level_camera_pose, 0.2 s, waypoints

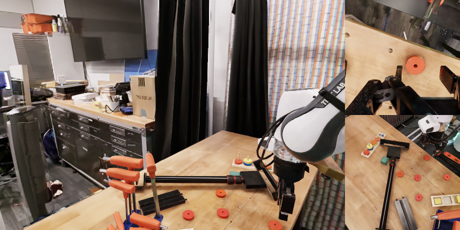R 301 410 487, 0 100 0, -39 0 -92, 52. Camera 475, -1 25 97, 100 2 0
R575603372500600500461500408052

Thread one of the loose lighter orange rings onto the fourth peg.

R573602373500600499459500409051
